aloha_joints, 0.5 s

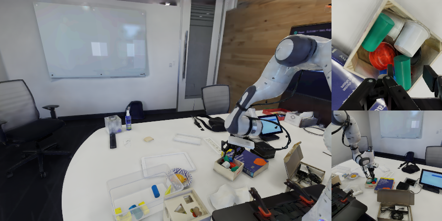R joints -14 41 7 -128 9 172 12, 528 -46 101, 7 10 -99, 51 85 12, 49. Camera -165 592 720, 89 -28 -36, -28 -96 3
[-0.236, 0.713, 0.122, -2.230, 0.149, 3.009, 0.218, 0.55]

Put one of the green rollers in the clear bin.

[-0.210, 0.819, 0.102, -2.161, 0.154, 3.049, 0.236, 0.55]
